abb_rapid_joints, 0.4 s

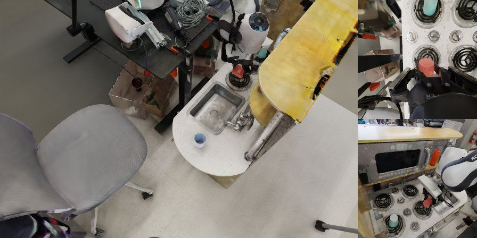R joints -24 50 21 -115 -15 155 92, 550 39 82, -8 21 -97, 99 8 -7, 52. Camera 802 -668 934, -30 34 -89, 74 67 0
MoveAbsJ [-23.5,49.9,21.4,-115.0,-15.0,155.1,92.3], vmax, fine, tool0;
g_MoveTo 51.9;

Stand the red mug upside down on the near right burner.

MoveAbsJ [-44.9,64.2,37.0,-106.5,-5.0,143.6,71.6], vmax, fine, tool0;
g_MoveTo 12.0;
